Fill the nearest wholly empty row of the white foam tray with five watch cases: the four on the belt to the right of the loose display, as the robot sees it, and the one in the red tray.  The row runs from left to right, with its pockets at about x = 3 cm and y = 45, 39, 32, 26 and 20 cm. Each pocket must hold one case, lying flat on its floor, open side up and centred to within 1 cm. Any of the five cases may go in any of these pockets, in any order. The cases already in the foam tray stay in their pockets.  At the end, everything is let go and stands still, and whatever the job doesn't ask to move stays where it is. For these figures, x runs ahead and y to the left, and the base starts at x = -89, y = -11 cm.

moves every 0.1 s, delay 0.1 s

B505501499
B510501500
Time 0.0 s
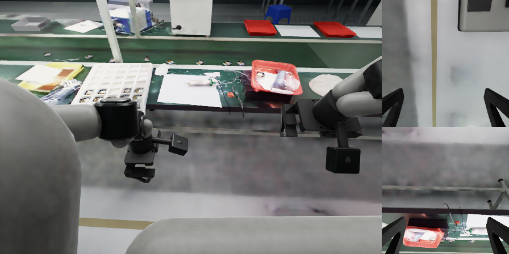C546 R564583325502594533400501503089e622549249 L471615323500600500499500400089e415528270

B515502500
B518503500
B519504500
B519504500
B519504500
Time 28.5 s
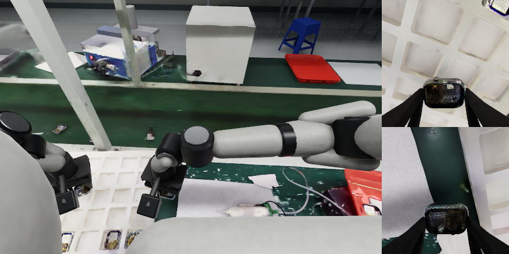C546 R479634308501600498404501527045e569566301 L419634309500600499408500460045e413521255

R464496491502492500490 L478496487501510500490
R465497488501491500490e463488509 L478496488501510500490
R465498487500491500490e463486508 L478497487501511499490
R464495491502492500490 L478497488501510499490
R462495491502492501490 L478497486501510500490
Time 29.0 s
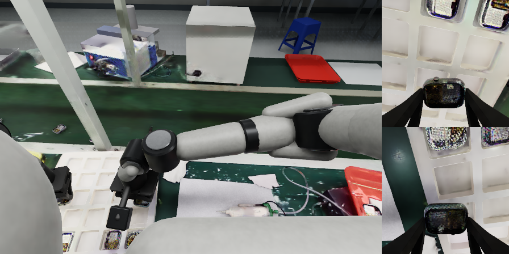C546 R462633303501600498401501515045e552564304 L408634302500600500402500480045e413520251

R463497487501491501490 L479499486501510500490
R468499487501493500490e465490499 L481499488501508499490
R479499492501495500490e475485500 L488499495501504499490
R482501497501496501490 L492503496501504500490
R484505499501496500490 L494507496501505499490
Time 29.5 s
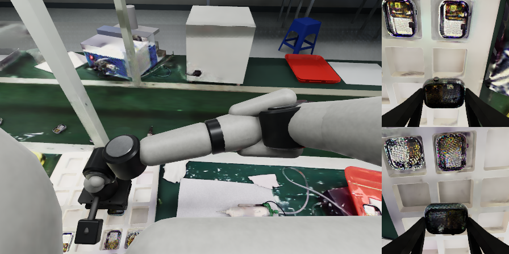C546 R448633297500600499400500504045e538562304 L399634296500600500400500494045e413519249

R488505498501497500490 L495506496500504499490
R493506496 L498507499
R496509500e494495499 L502509502
R500511503e495494500 L503510502
R500504503 L502506502
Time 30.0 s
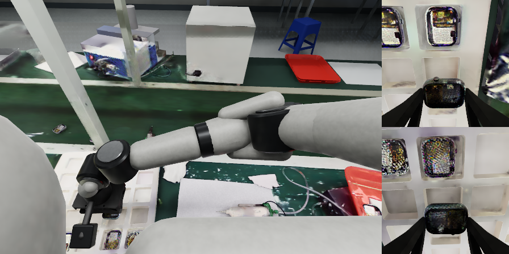C546 R445638296500600498400500501045e533562303 L397637294500600499400500498045e412521250

R498502503 L501505502
R498503503 L501505503
R499505503 L502506502
R499506501 L502506502
R498505501 L502506503
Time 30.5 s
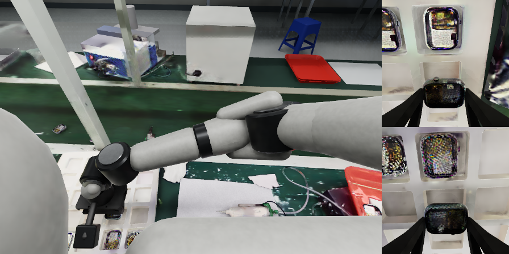C546 R445640297501600499400501501045e532562302 L397640294500600499400500499045e412522252

R498503502 L501505502
R499502502 L501503503
R499501501 L501501503
R498500502 L501500503
R498500502 L502500504
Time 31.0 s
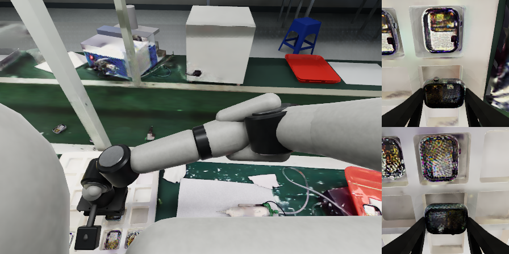C546 R445641296501600498400501501045e532563302 L397642294500600499400500499045e412523253

R499500502 L502500503
R499500502 L502500503
R499500502 L501500502
L501499502
hold
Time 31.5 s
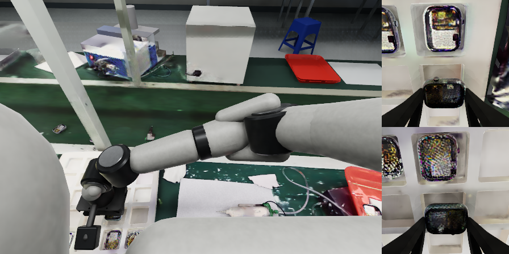C546 R444641296500600499400500501045e532563302 L397642294500600500400500499045e412523253

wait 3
R502502500 L501502500501498500490
R504504498500498500490 L502504498
R503506498 L500505497
R501506499 L500506498
R501505500 L500506498
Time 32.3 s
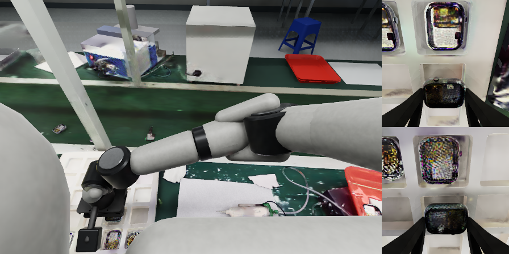C546 R445642296500600500400500499045e532563302 L397643295500600501400500497045e412523253

R501504500 L501504498
R501502499499501500514 L500502499499499500514
R501502499499501500513 L500502499499499500513
R500502499500500500510 L500502499500500500510
R500501498 L500502498
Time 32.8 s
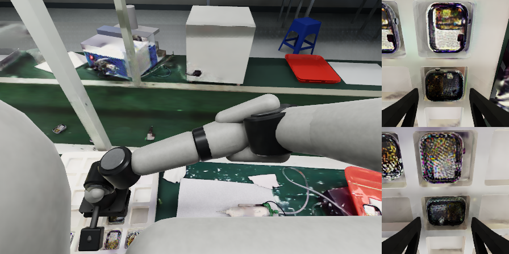C546 R445643297500600500400500499056e532563302 L398644295500600501400500496056e412524254

L499501499
hold
R504488499499502500500 L503489501500499500507
R509476499500504500500 L507478503500499500507
R521476501500507500500 L517477510501498500500
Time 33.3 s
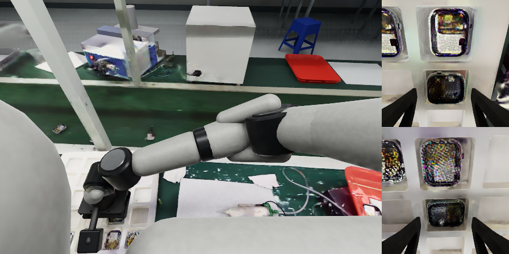C546 R445641295499600499400499500056e534563302 L399642294500600499400500496061e412524253

R533485504501509499500 L523484515501496501500
R541493505500510498500 L530492515500496500500
R541496504500510498500 L530495516
R540496502500510498500 L531497518501498500500
R540496501500509498500 L533498518501497499500
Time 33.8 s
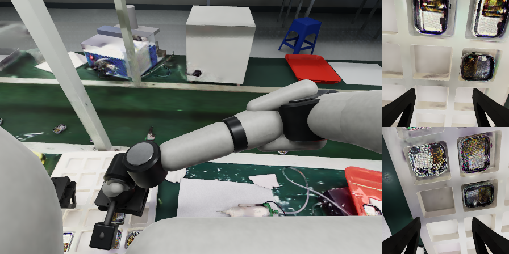C546 R460634295498600499401498515056e548558305 L411637299499600499401499490063e413521252

R540495501500510499500 L533497518501497499500
R540495502501511499500 L533497519501497500500
R539495502501510499500 L532497520501497500500
R538495501500510499500 L533497519501498500500
R538495502500511500500 L533497518501497500500
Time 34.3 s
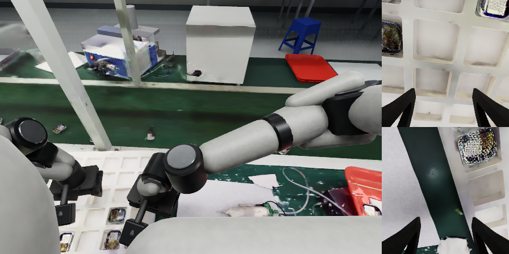C546 R478631295499600499405500532056e564554304 L426637307499600499401499483063e414522257

R538495501500511500500 L533497518501497499500
R539495501501511499500 L532497519501497499500
R539494501501511499500 L533498518501497500500
R537494501500510499500 L534498517501497500500
R538493502500511499500 L534498516501497499500
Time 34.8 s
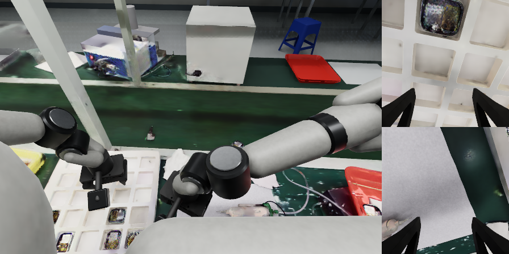C546 R496629294499600499413500548056e580548299 L442637315499600499403499477063e415524263

R539493502501512500500 L533498516501497500500
R538494501501512500500 L533499515500497500500
R538494501500511499500 L535499514500497499500e503512515
R538493501500511499500e525475474 L534499515500497499500e504513515
R538494500500511499500e523473472 L533501511499497499500
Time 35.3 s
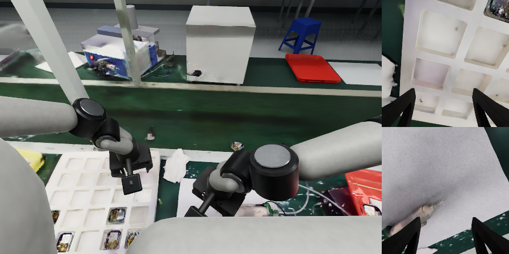C546 R515626294499600499423500564056e595541288 L457635324499600501405499470063e417527271

R537493501501511499500 L533502511499497499500
R537492500501511500500 L533500514500496499500
R537493499500511500500 L533499515500496500500
R537493499500512500500 L532500514500497500500
R536492500500512500500e510471461 L534500514500497500500
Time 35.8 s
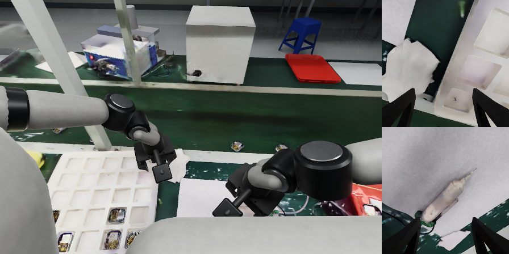C546 R533624294500600500437500578056e606530272 L473635330499600500407499464063e421532280

R536493498500511500500e506470462 L533500514500496500500
R538492504502511499500 L533500514500496499500
R540493505502512499500 L533500514500496499500
R538493502501512499500 L532500513500497500500
R539494501500512499500 L533500513500497500500
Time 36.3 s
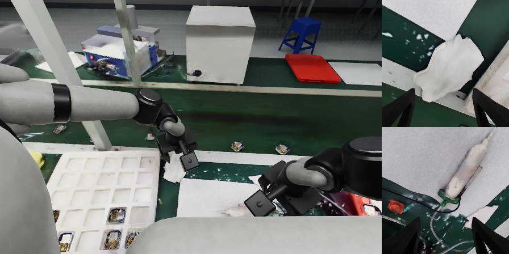C546 R550621293499600499453500588056e609519252 L488635338499600501410500457063e428538289

R539494501500511500500 L534500513499496499500
R539494500500511500500 L533500513499496499500
R538494500501512499500 L533500512500497499500
R538494500500512499500 L534500512500497500500
R538495499500511500500 L534499512499497500500
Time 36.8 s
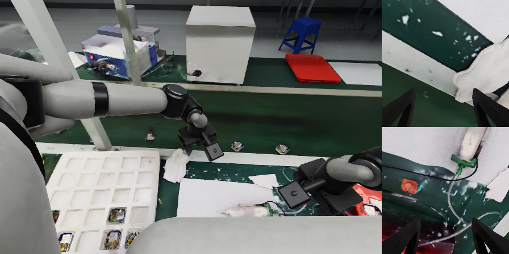C546 R568618293499600500470500595056e609514234 L504635345499600501413500452063e438544297

R539495500500511499500 L535499513499497499500
R539495500500511499500 L534500513500497499500
R537495500500510500500 L533500512500496499500
R537496499500510500500 L534499512500497500500
R537497499500510499500 L534499513500497500500
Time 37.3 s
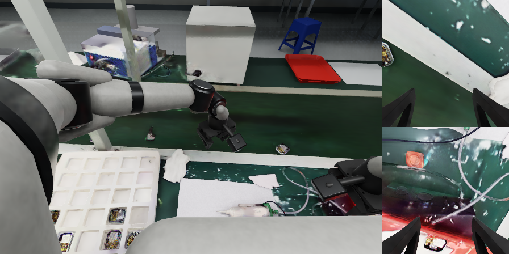C546 R587617293499600499488501599056e607512224 L519635352499600500416500446063e450550303

R537497499500510499500 L534499513500497499500
R537498500500510500500 L533499513500497500500
R535499500500509500500 L531500513
R530500498500508500500 L529500511501499500500
R521501498500506501500 L523500507501499499500
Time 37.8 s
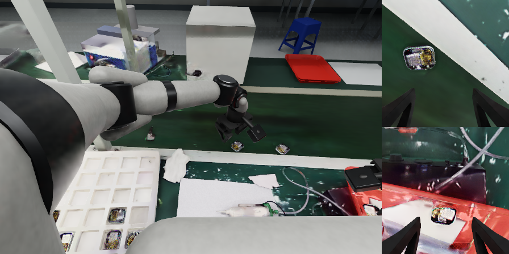C546 R605617293500600499504501600056e606511221 L534635359499600500419499441063e465554307

R516504500501505500500 L517504505
R513507501501504500500 L511508505500499500500
R510508500500504500500 L509508504
R506505500 L508504502
R501505501 L506504501
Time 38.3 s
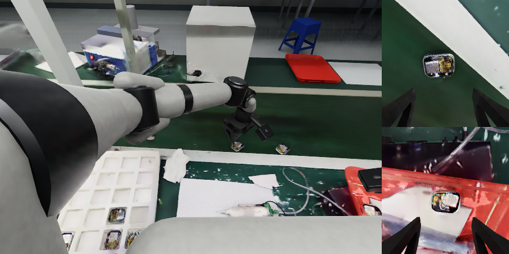C546 R612619292500600500512500599056e606511223 L540637361500600500421499439063e473557307

R501506501 L503505501
R500506501 L501507501
R499506501 L501506502
R499507500 L502505501
R500507499 L503505501
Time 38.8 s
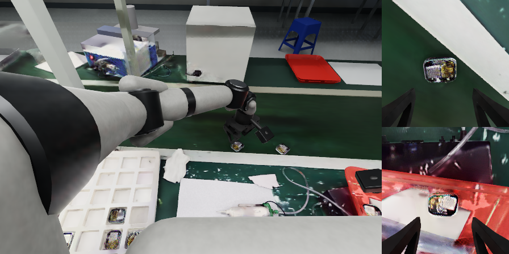C546 R613621293500600500512500599056e607512225 L541640361499600499421499439063e474558307

R501505500 L502504501
R501503500 L502502501
L502500502
L501500502
L501500502
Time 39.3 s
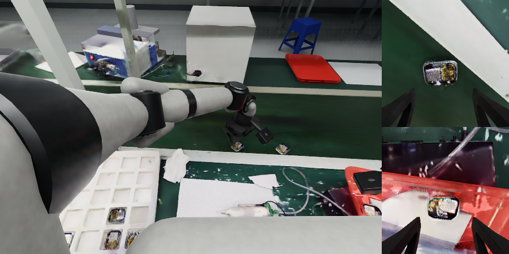C546 R613623293500600500512500599056e607512226 L541642361500600499421499439063e475559307

L502500502
hold
hold
hold
hold
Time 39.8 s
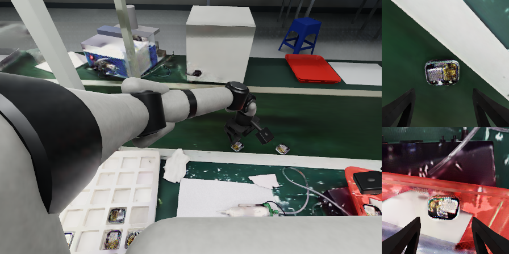C546 R613623293500600500513500599056e607512227 L541641362500600500420500439063e475559307

hold
R503508498 L501508499500499500500
R506514497500501500500 L503514499
R504512496 L503513498
R500509499 L502510498500499500500
R499509500 L502508500
R499510499 L501509499
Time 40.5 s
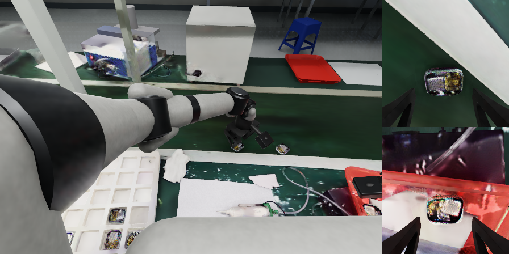C546 R615628292501600500514500599056e608513230 L542646361500600500421500439063e477561306

R499508499499501501500 L500508499
R500506500 L501505500
R500505501 L501505500
R500505501 L501505500
R499505501 L500506499
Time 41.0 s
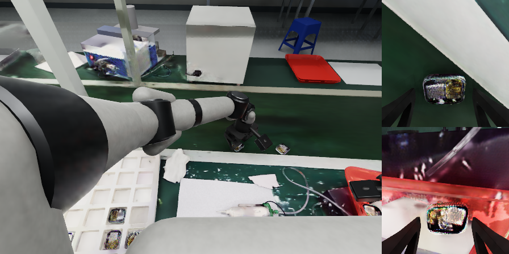C546 R615632291500600499515501599056e609514233 L542650362500600501421500438063e479563306

R499505501 L500505499
R500503500500500500475 L500502500500500500468
R500501500500500500475 L500501500500500500468
R500500500500500500486 L500500500500500500482
R500500500500500500487 L500500500500500500487
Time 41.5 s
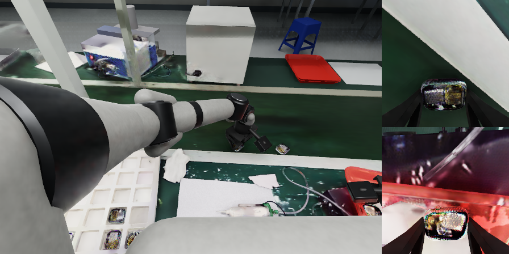C546 R615633291500600500515500599046e609514234 L542651361500600500421500438046e479563306

R500500500500500500487 L500500500500500500487
L500500500500500500487
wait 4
R500487500500498500490 L500488500
R499474500500496500490 L499475499
R488470502501493500490 L492468497500502501490
R477474504502491500490 L481469497500502502490
R467485504501489501490 L470479493499502502490
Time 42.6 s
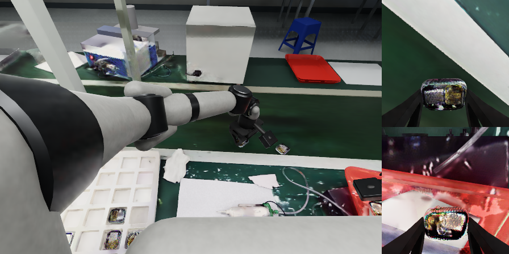C546 R612625291501600499509501600045e608513228 L544641359502600501419502441045e474560307

R464494502500489501490 L465485491499502502490
R462499501500489501490 L462493488499502502490
R463499503500489500490 L462496487500502502490
R463499504500489500490 L463499487500502501490
R461499503500488500490 L464498487500501500490
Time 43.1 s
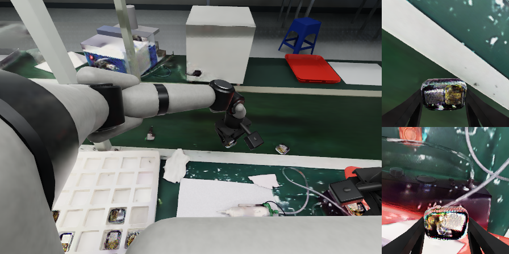C546 R595623292500600500491500600045e607512226 L529636353500600500415500447045e458553305

R462500503500488500490 L463498487500502500490
R461500503500488500490 L464499486499503501490
R462500503500488500490 L464499486499503501490
R461501501500487501490 L466498485500503500490
R461502501500487500490 L466498485500503500490
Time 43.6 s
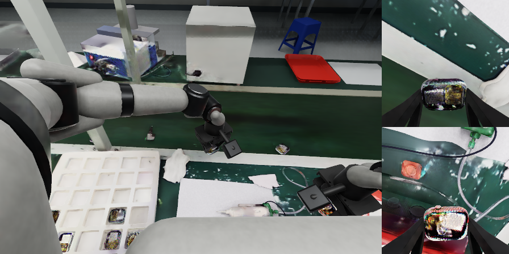C546 R577623293500600500472500596045e609514233 L513635345500600500412500452045e443547300

R461502500499487500490 L465498486500502501490
R459502500499487501490 L465498487500502501490
R461502500500487500490 L465498486500503501490
R461503500499487500490 L464498487500504501490
R460503499499487501490 L465498487501504501490
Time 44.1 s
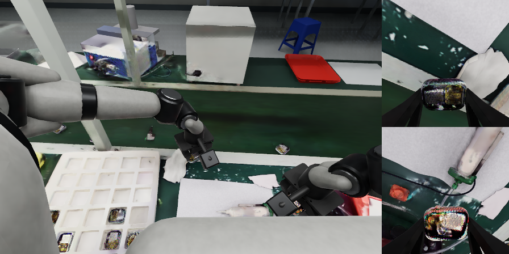C546 R560625294500600501453500588045e610517247 L498635337501600499409500458045e432541292

R460502500499486501490 L465498487501503501490
R459500501500486501490e488506543 L465498485500503500490
R460501501500487500490e485505543 L465497487501503500490
R462501503501487500490 L465497487501503501490
R463502505501487500490 L466497486500504501490
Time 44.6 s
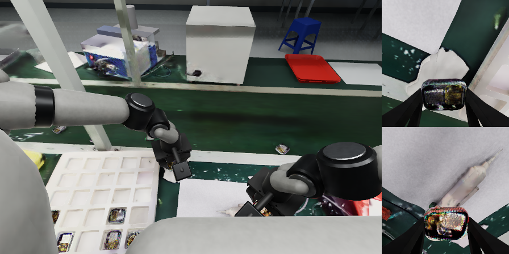C546 R540626293499600499436500577045e605522267 L482635329501600500406501465045e424534283

R463503501500487500490 L466498486500503501490
R464503501500487500490 L466498486501503501490
R463502501500487500490e474509534 L467497486501503500490
R463502502500488500490e471508533 L467497486500503500490
R462501502500487500490 L466497486500503501490
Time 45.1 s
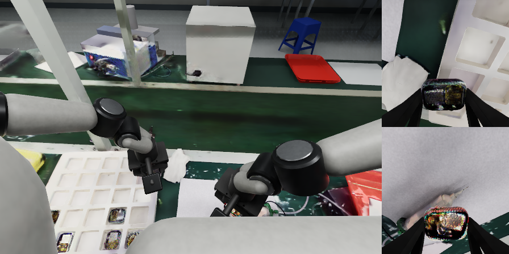C546 R523628294499600499421500561045e596528284 L467634322501600500404501472045e418528273

R463501504501488500490 L466498485501503501490
R463502501500488500490 L467497485501503501490
R462502499499487500490 L467497485500503501490
R462502500500487500490 L467497486500504500490
R462502499500487500490 L466498485501503500490
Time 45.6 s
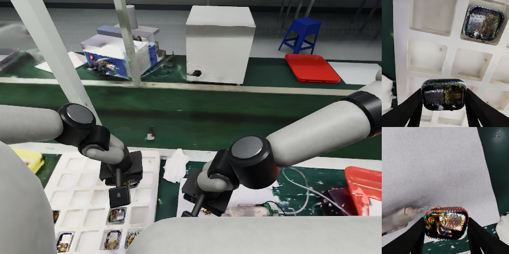C546 R505629296500600500411500545045e582534296 L452634314501600500402501480045e415523263

R462502499500487500490 L465498485501502501490
R461501500500488500490 L466498484500502501490
R462502499500488500490 L466497486500503501490
R462502499500488500490 L465498485500503501490
R463501499500488500490 L466498485501502501490
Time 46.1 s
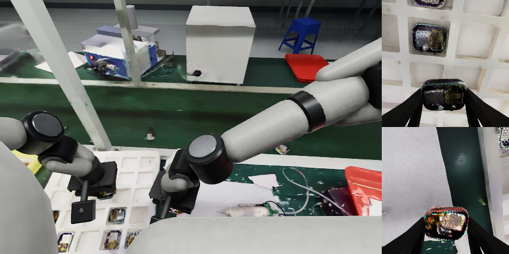C546 R487631296500600500404500526045e566539304 L437633306501600500401501487045e414520255

R462501499500488501490 L466498484500502501490
R462501499500488500490 L466498484500502501490
R462502499500489500490 L466498485501502501490
R464501499500490500490 L469499484500502500490
R477500498499493500490 L479499489
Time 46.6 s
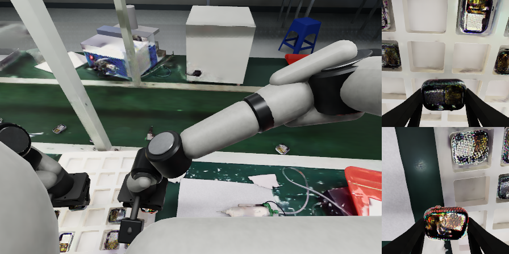C546 R469632297500600500400500508045e552544306 L421633298501600500400501493045e413518248

R483504498500494500490e488512500 L484503493500501501490
R485508499500494500490e488513499 L487507492
R488507498500495500490 L488507493500501500490
R493507498500497500490 L494510495
R497509499 L497511498
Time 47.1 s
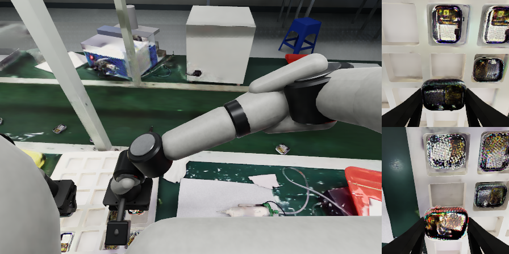C546 R461635297500600500400500500045e545548306 L414634295500600501400500496045e413518247

R500510499 L499511498
R499505498 L501507499
R498503498 L500506500
R498505499 L499507500
R499506500 L499508499
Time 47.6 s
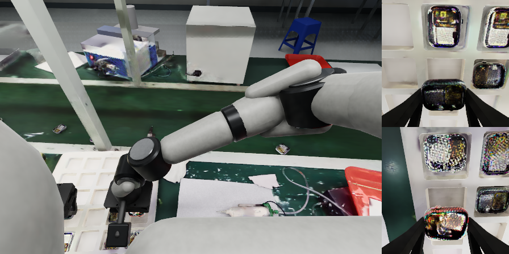C546 R461638297500600499400500500045e544550306 L414638295500600501400500495045e413520248

R499505499 L500507499
R498505499 L499507499
R499505499 L500506499
R498503499 L500504499
R498501498 L499502499
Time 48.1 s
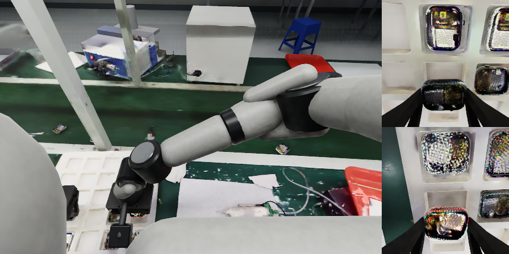C546 R461641297500600499400500501045e544552306 L414640295500600500400500495045e412521250

R498500498 L499502499
R499499499 L499502499
hold
hold
hold
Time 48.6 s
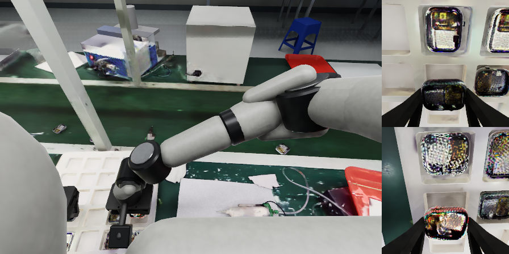C546 R461641297500600499400500500045e543552306 L414641295500600500400500495045e412521250

R501502499500498501490 L500503498
R502504498 L500505497500502500490
R503507498 L500507497
R501507499 L500507499
R501505500 L501505500
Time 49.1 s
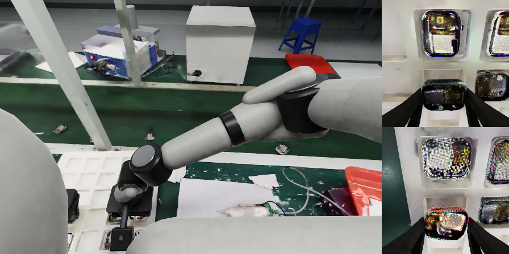C546 R461642296499600500400499498045e543552306 L413643294500600501400500496045e412522251

R501503501 L501503500
R500502500500500500514 L501501500500500500514
R500502500500500500513 L500501500500500500513
R500501501500500499510 L500500500500500500510
hold
